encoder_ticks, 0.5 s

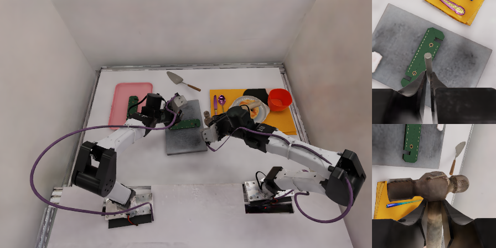R joints 41 64 40 -12 -3 -74, 280 -96 194, 58 57 -58, 60 17 78, 19. L joints -29 89 55 -6 29 23, 330 54 149, 36 -74 -57, -90 -44 0, 8. Camera -148 63 954, 49 -4 -87, -11 -99 -2
2515,2772,2508,1911,2017,1203,19,1723,3063,2679,1978,2380,2306,8

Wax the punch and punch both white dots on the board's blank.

2472,2723,2475,1691,2022,1352,0,1619,3213,2919,1589,2177,2321,0
